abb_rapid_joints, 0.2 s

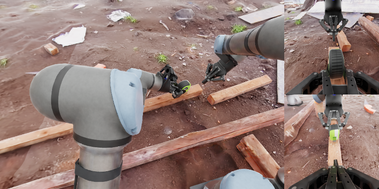R joints -114 -121 -96 -76 128 -126, 509 -461 106, -4 69 -72, 100 6 0, 0. L joints -116 -133 -100 0 44 46, 501 -331 94, 5 -83 -56, -100 -5 -2, 36. Camera -16 9 768, 62 -16 -77, -26 -97 -1
T_ROB_R: MoveAbsJ [-113.8,-121.3,-95.7,-76.5,128.2,-125.6], vmax, fine, tool0;
T_ROB_R: g_MoveTo 0.1;
T_ROB_L: MoveAbsJ [-115.7,-133.5,-100.3,-0.1,43.6,45.7], vmax, fine, tool0;
T_ROB_L: g_MoveTo 35.9;

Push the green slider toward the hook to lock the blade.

T_ROB_R: MoveAbsJ [-108.2,-118.3,-104.2,-66.7,130.3,-118.8], vmax, fine, tool0;
T_ROB_R: g_MoveTo 0.0;
T_ROB_L: MoveAbsJ [-115.7,-133.2,-100.3,-0.2,43.6,45.7], vmax, fine, tool0;
T_ROB_L: g_MoveTo 0.1;
